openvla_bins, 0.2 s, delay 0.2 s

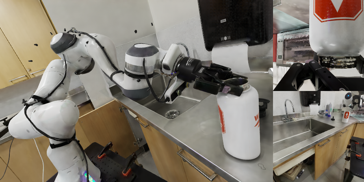R 270 -13 342, 75 38 -54, 66 -45 60, 64. Camera 400, -32 -90 -31

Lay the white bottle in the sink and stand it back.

128 128 128 128 128 128 66
